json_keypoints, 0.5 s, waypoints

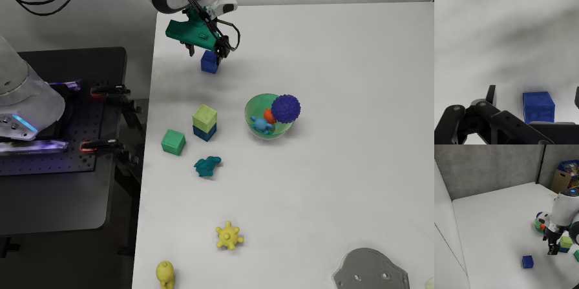R 464 174 142, 1 0 -100, -88 47 -1, 88. Camera 461 -462 789, 3 46 -89, 100 -6 0
{"arm": {"points": [463.0, 174.2, 262.0, 511.4, 148.9, 142.3, 415.9, 199.3, 141.7]}}

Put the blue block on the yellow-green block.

{"arm": {"points": [486.0, 275.7, 219.1, 535.5, 252.8, 99.4, 437.2, 297.5, 98.9]}}
